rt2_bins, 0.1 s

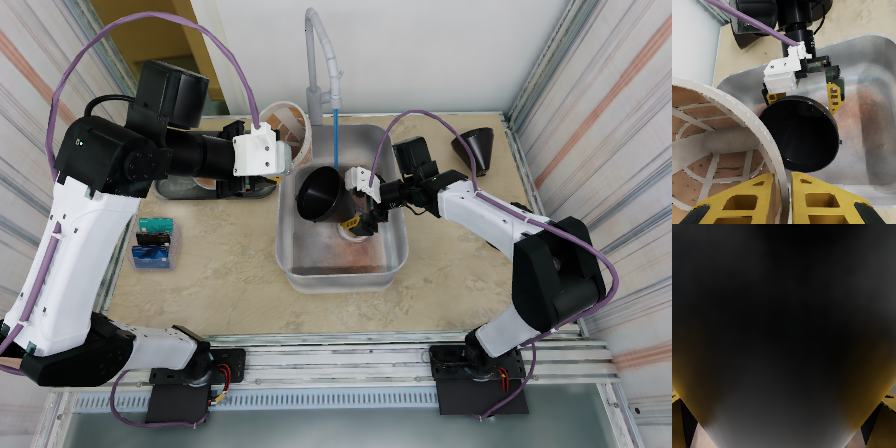R 303 -24 183, 7 87 -49, 99 -1 11, 81. L 237 92 403, 35 -67 -66, -90 -3 -44, 3. Camera -119 0 849, 49 0 -87, -1 -100 -1

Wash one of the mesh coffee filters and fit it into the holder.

0 124 128 132 136 128 133 145 121 122 126 132 133 122 255
